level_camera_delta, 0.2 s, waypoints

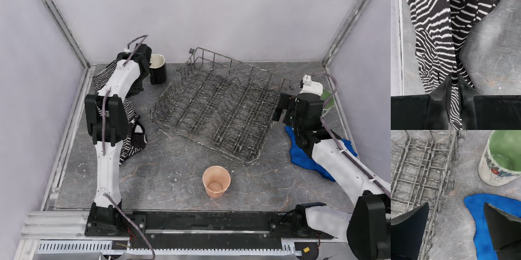R 323 710 470, 20 50 85, 97 3 -24, 88. L -308 781 622, -55 78 30, 84 48 26, 9. Camera 858, -2 87 49, 100 3 0

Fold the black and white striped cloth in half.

R500500500 L499499501500499501519
